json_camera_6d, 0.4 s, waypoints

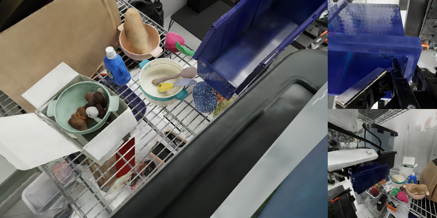R 337 -293 512, 28 69 67, 72 -61 33, 15. Camera 546, -1 -45 -89
{"arm": {"position": [0.337, -0.293, 0.512], "rotation": [-0.631, -0.390, 0.671, 0.723, -0.608, 0.327], "gripper": 0.015}}

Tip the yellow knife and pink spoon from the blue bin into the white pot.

{"arm": {"position": [0.314, -0.236, 0.501], "rotation": [-0.656, -0.317, 0.685, 0.702, -0.590, 0.400], "gripper": 0.000}}
